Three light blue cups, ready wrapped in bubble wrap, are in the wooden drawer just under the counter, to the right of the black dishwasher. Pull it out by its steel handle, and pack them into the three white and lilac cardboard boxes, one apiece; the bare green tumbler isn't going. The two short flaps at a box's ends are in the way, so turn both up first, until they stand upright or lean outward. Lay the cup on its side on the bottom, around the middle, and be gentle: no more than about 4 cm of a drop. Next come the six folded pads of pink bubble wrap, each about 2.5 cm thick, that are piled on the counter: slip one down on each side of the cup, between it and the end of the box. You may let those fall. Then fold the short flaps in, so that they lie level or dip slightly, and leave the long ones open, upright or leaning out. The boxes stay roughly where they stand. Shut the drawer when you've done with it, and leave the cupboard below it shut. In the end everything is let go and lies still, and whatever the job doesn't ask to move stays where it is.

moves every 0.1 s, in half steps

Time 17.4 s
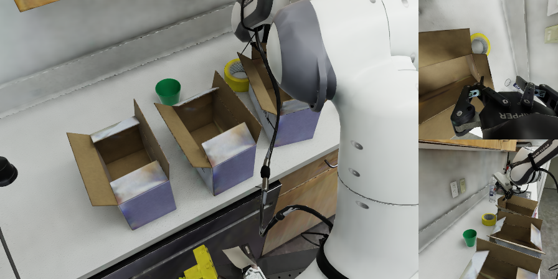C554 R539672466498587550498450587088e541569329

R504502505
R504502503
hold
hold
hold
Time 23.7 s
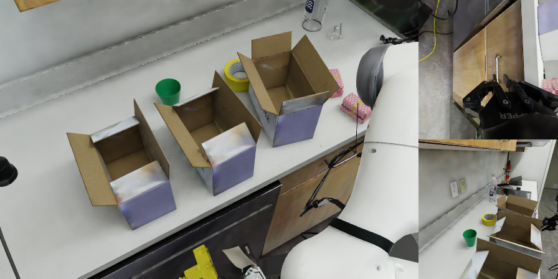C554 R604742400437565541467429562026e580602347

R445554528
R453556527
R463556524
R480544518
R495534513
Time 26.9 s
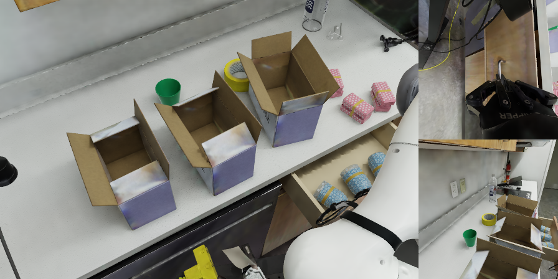C554 R617750363435563542468427561009e595607340

R513506494496500495518
R513506494496500495518
R513506494496500495517
R503500496497500499508
R496496497
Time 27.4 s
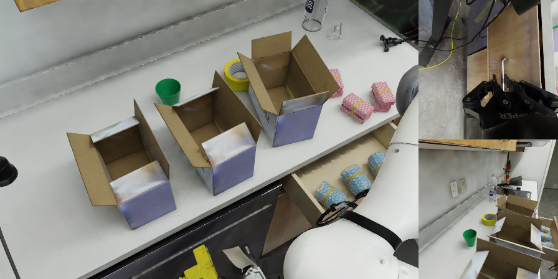C554 R620751362436565541466429561027e595607340

R493496499
R493494499
R493494499
R495496498
R495496498
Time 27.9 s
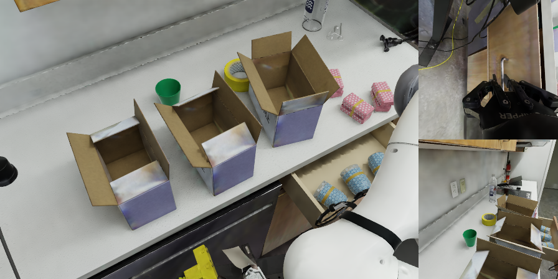C554 R619751362436566540466429562027e595607340

R496496497
R496496497
R497494499
R498494501
R498494501
R498494501
R498494501
R499494503
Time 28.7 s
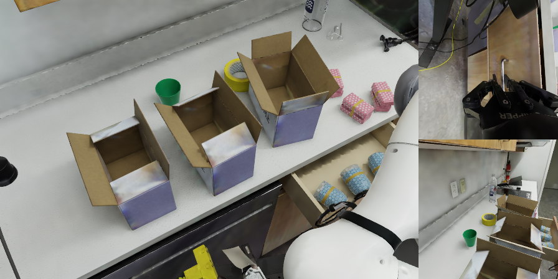C554 R619751361436566540467429562027e595607340

R499494503
R499496503
R499496503
R501496502
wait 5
R515484490
R531468481499498498500
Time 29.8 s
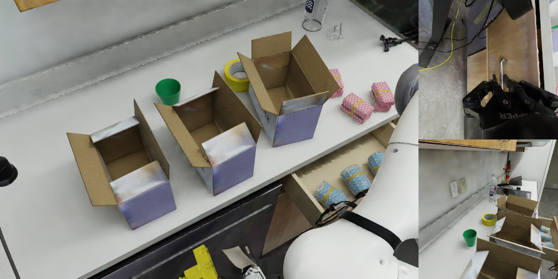C554 R619750362436565541467429562027e595607340

R534442479505484491540
R530422479507472483540
R515408489511454472540
R498400496516442464540
R486404507517434456532
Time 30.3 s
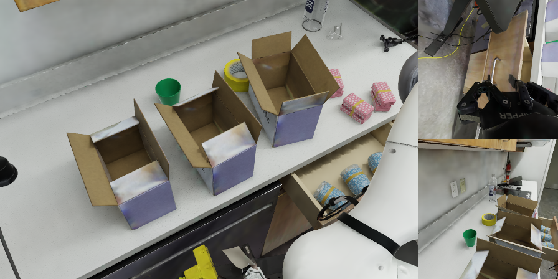C554 R625736360437571533447431549060e590596338

R477412513517430452523
R473428522516428450515
R471438527516428450506
R466458540519428451500
R464472550519428451500
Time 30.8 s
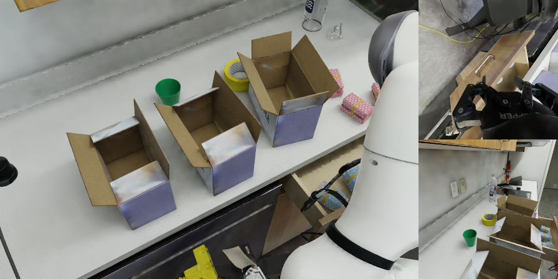C554 R621724366448583518418445516079e575581336

R459494568519428451500
R455508581519428451500
R451520592519428451500
R451526597519428451500
R464524583516438459500
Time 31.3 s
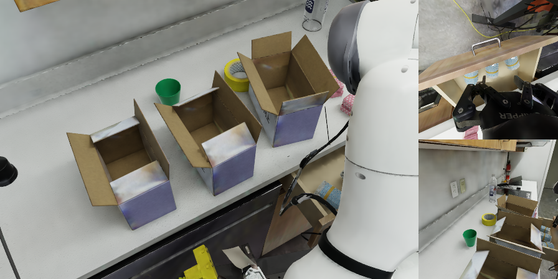C554 R609725383469594510408473470079e560576336

R475520569513450467500
R496512542509468478500
R511508523507480486500
R519506511505488491500
R520506508503492492500
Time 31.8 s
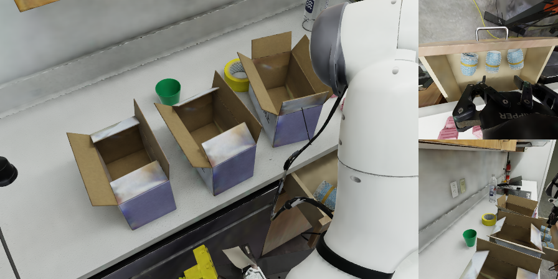C554 R605726389476597510412483456079e556576337

R517506507504492494500
R517506507504494494500
R512506507502494495500
R508506507
R503506507
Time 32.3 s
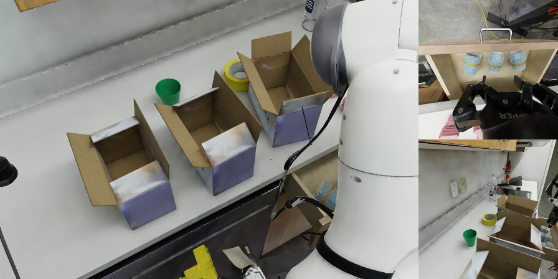C554 R607726390478597510413486453079e556576337

R503506505
R503504505
R503502505
R503502505
hold
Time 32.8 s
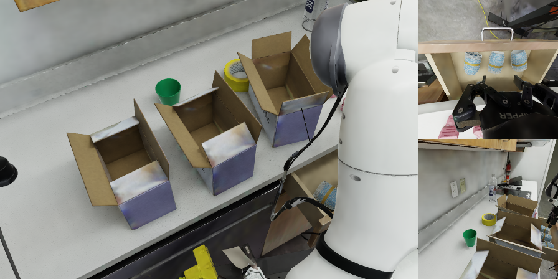C554 R607727390479597510413486452079e556577338

hold
hold
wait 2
R495526494500510500500
R491554486498518501500
R489594481497524499500
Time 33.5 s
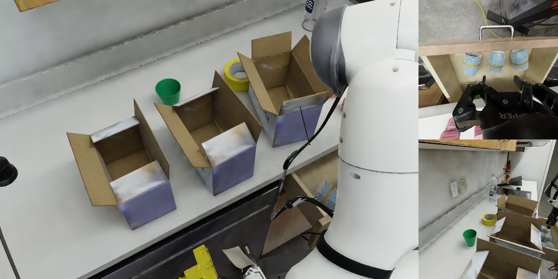C554 R606731390479597512411485457079e556579340

R489624477495524498500
R490628483496516497500
R493622490496508497500
R499598498
R504576505
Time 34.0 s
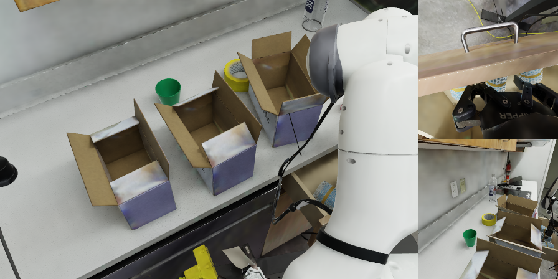C554 R602752386479597511407484466079e559592347

R508546507
R511522508
R511506508
R510498506
R507496506503498496460
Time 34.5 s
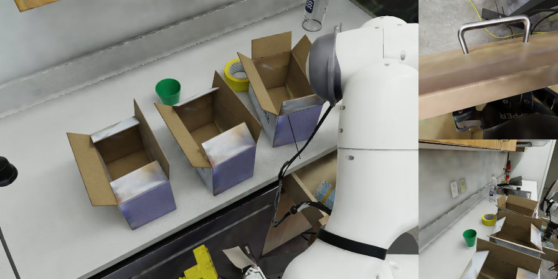C554 R603756387479597511407484466077e560596350

R505498502503498496460
R504498500501498497460
R502498499501500497460
R501498497499500498460
R501498497499500498460
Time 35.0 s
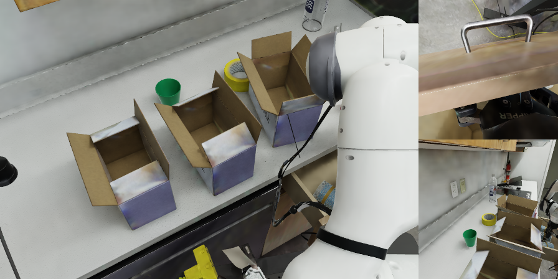C554 R604756388481597512407486465065e560596349

R498498496500500500460
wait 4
R504468498
R506438499
R512382503
R516332506
R504294505499506503490
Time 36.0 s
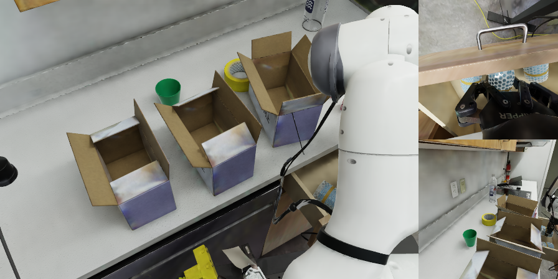C554 R608747389484598511407489464065e559591347

R489274501499512507490
R462272489495528509490
R441278479494540510490
R422290471491554509490
R424350470494544510490
